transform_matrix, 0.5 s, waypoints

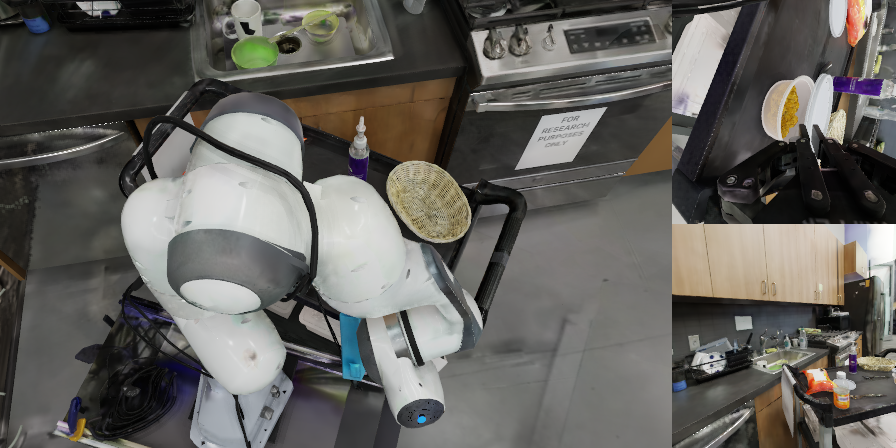R 211 -227 85, 77 27 -58, 55 18 82, 11. Camera -230 -234 1078, 49 12 -86, 24 -97 0
matrix: -0.324 0.549 0.771 0.211 0.946 0.182 0.268 -0.227 0.007 0.816 -0.578 0.085; gripper: 0.011

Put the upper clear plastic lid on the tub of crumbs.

matrix: -0.329 0.500 0.801 0.205 0.944 0.181 0.275 -0.229 -0.008 0.847 -0.531 0.096; gripper: 0.000
